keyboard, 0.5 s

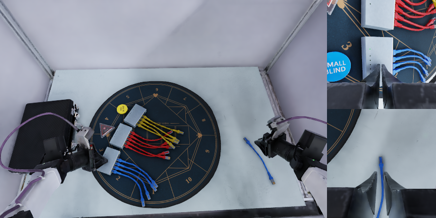R 398 751 261, -37 59 72, 88 -3 48, 12. L -220 792 193, 58 66 49, 81 -51 -27, 0. Camera 837, 2 88 47, 100 -2 0

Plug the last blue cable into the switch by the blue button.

R> d3 f24 w1
